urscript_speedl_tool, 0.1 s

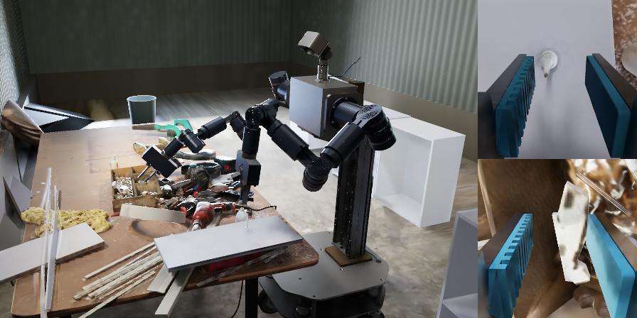R -464 817 1962, -71 70 -11, 69 72 9, 27. L 16 672 1425, -12 99 -2, -24 0 97, 27. Camera 881, 0 34 94, 100 0 0

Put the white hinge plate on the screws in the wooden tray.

speedl(in_tool([0.000, 0.000, 0.000, 0.00, 0.00, 0.00]), a=5) # right
rq_move(163) # right
speedl(in_tool([0.000, 0.000, 0.000, 0.00, 0.00, 0.00]), a=5) # left
rq_move(185) # left
